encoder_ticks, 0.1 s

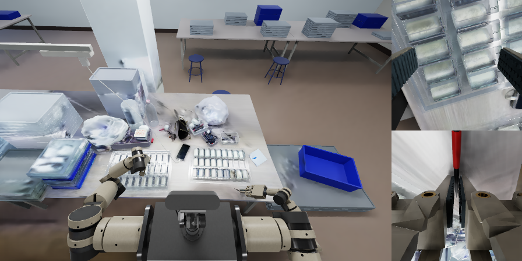R joints 101 -58 69 108 60 -70 -37, 321 -357 19, 30 60 -74, -90 44 0, 4. L joints -135 -81 146 -112 -39 125 -148, 425 328 152, 16 7 -98, 97 -22 14, 75. Camera -104 0 1184, 65 -1 -76, 0 -100 2
3198,1393,2835,3280,2727,1250,1630,4,508,1123,3710,770,1607,3467,359,75

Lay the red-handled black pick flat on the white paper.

3203,1397,2837,3292,2730,1240,1641,0,508,1123,3710,770,1607,3467,359,76
